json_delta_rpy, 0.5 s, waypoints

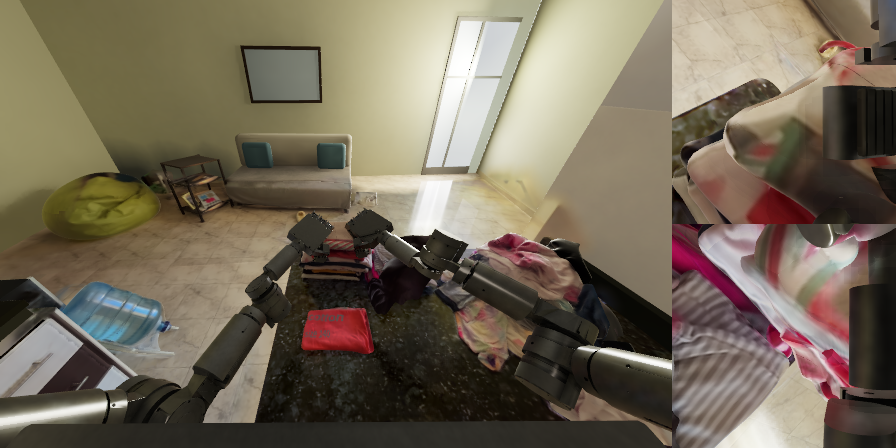R 654 -98 186, 29 -8 -95, -95 -11 -28, 0, tips -60 -82 122, -61 -96 121, -32 -87 81, -5 -90 64. L 647 64 186, 30 10 -95, 95 -12 29, 0, tips -58 99 109, -56 113 112, -23 103 96, -11 105 33. Base. Camera 50 1 678, 83 -1 -56, 0 -100 0

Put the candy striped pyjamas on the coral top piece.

{"right": {"position": {"x": 1.2, "y": -2.0, "z": 26.9}, "rotation": {"roll": -0.6, "pitch": 0.4, "yaw": -0.4}, "thumb": {"thumb_x": -0.1, "thumb_y": 0.3, "thumb_z": 0.4}, "index": {"index_x": -0.1, "index_y": -0.2, "index_z": 0.2}, "ring": {"ring_x": 0.0, "ring_y": 0.0, "ring_z": 0.1}}, "left": {"position": {"x": -0.3, "y": -1.7, "z": 29.2}, "rotation": {"roll": -0.8, "pitch": 0.8, "yaw": 0.0}, "thumb": {"thumb_x": 0.0, "thumb_y": -0.1, "thumb_z": 0.2}, "index": {"index_x": -0.1, "index_y": 0.4, "index_z": 0.3}, "ring": {"ring_x": 0.0, "ring_y": 0.0, "ring_z": -0.1}}}
